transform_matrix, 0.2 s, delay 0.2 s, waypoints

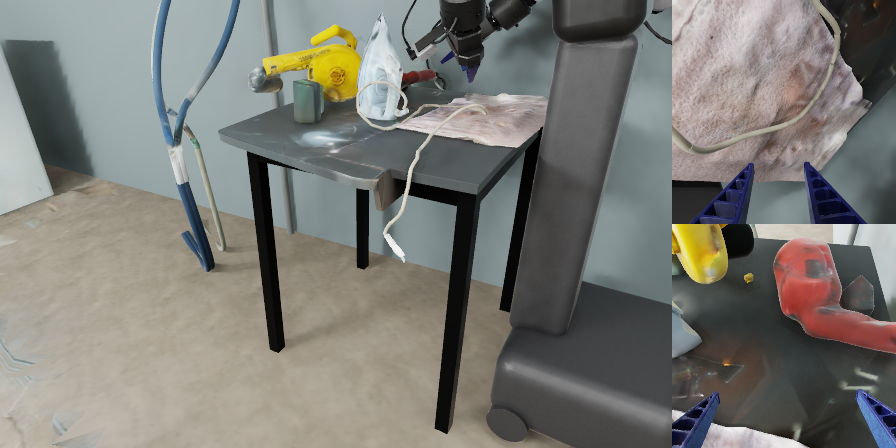R 334 -212 126, 79 13 -60, 15 -99 -2, 103. L 198 22 133, 12 -55 -83, 62 -61 49, 40. Camera -182 1142 357, 49 -73 -47, -84 -55 -3
right matrix: 0.594 0.145 0.791 0.334 0.069 -0.989 0.130 -0.212 0.802 -0.022 -0.597 0.126; gripper: 0.103
left matrix: 0.778 0.617 0.119 0.198 0.570 -0.613 -0.547 0.022 -0.265 0.493 -0.829 0.133; gripper: 0.040

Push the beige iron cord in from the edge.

left matrix: 0.773 0.622 0.120 0.196 0.574 -0.606 -0.551 0.043 -0.270 0.495 -0.826 0.137
